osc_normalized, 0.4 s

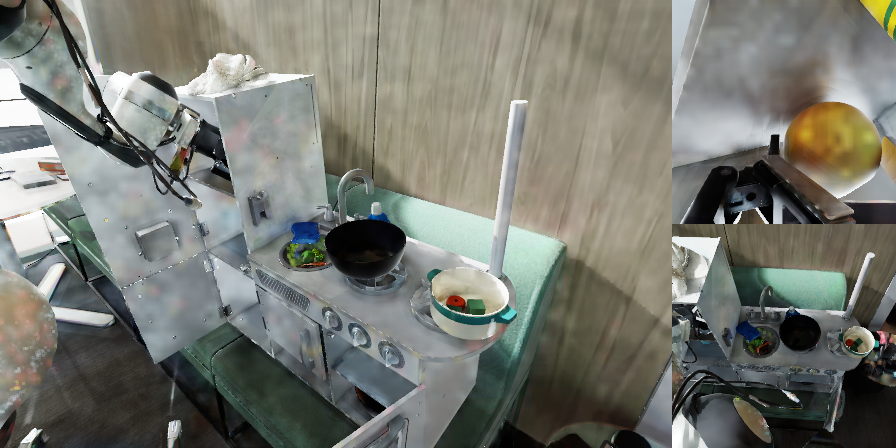R 750 -143 611, 26 -78 -56, 82 -12 56, 75. Camera -162 -318 880, 90 -2 -43, -3 -100 0

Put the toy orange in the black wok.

[0.003, -0.003, -0.001, 0.002, -0.001, 0.000, 0.47]
